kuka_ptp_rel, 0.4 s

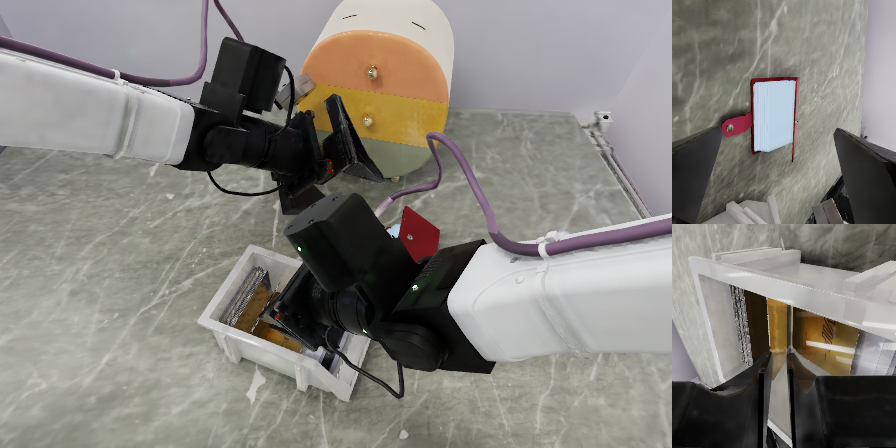R joints 55 96 45 6 8 79, 234 42 60, 52 49 -69, -26 -69 -68, 14. L joints -31 118 79 2 26 -46, 406 -46 100, 40 -74 -55, -13 -64 76, 92. Camera -14 -20 501, 66 -1 -75, 1 -100 3

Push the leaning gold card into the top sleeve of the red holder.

R: PTP_REL {A1 0.26, A2 -0.12, A3 -0.10, A4 0.08, A5 0.54, A6 0.01}
R: GRIP(13.7)
L: GRIP(92.0)
